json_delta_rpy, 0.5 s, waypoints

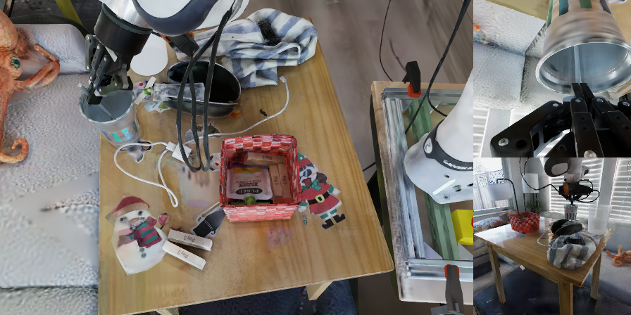R 720 48 138, 52 36 -77, -57 82 0, 5. Camera 452 415 660, 3 -45 -89, -100 -5 -1

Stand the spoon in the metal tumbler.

{"arm": {"position": {"x": -6.5, "y": -0.3, "z": -8.5}, "rotation": {"roll": -0.1, "pitch": -0.1, "yaw": 0.0}, "grip": 0.00}}
